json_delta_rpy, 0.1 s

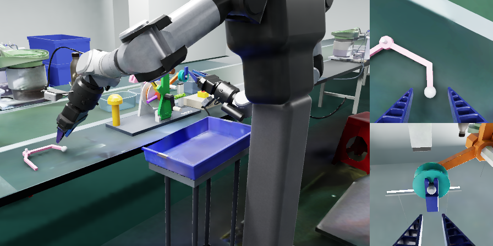R 425 -116 186, 96 5 27, -5 100 0, 28. L 441 502 53, 54 25 -80, 48 -88 5, 50. Camera -569 1004 473, 64 -69 -33, -73 -68 1

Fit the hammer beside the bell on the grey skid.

{"left": {"position": {"x": 3.0, "y": 1.3, "z": -3.4}, "rotation": {"roll": 0.0, "pitch": -0.1, "yaw": -0.1}, "grip": 0.25}}
